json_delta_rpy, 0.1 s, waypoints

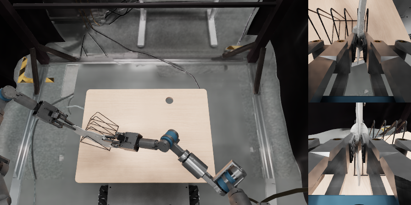R 429 211 203, 24 83 -50, 96 -29 -1, 9. L 491 388 206, -17 -56 -81, -96 29 1, 9. Camera 71 -50 1419, 42 1 -91, 0 -100 -1

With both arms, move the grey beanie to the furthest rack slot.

{"right": {"position": {"x": -2.8, "y": 1.0, "z": 46.7}, "rotation": {"roll": 0.3, "pitch": -0.3, "yaw": -1.0}, "grip": 0.04}, "left": {"position": {"x": -6.7, "y": 4.3, "z": 45.8}, "rotation": {"roll": -0.2, "pitch": -0.7, "yaw": -0.7}, "grip": 0.02}}
